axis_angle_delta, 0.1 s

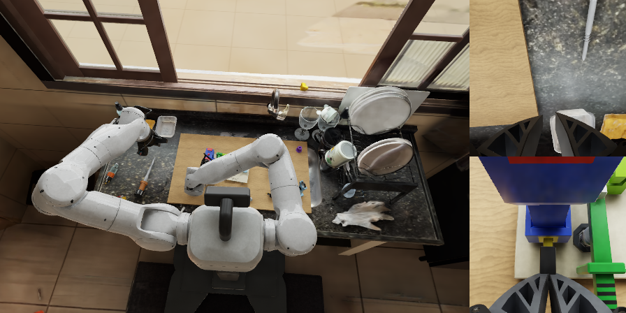R 325 123 46, 49 -6 -87, -14 -99 -1, 0. L 395 337 210, 28 -5 -96, 11 99 -1, 20. Camera -178 -25 1209, 47 2 -88, 6 -100 1

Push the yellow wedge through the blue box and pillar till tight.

right position: -1.3 0.1 1.5; rotation: -0.61 0.01 0.79 0.3
left position: 0.0 0.0 0.0; gripper: 2.0
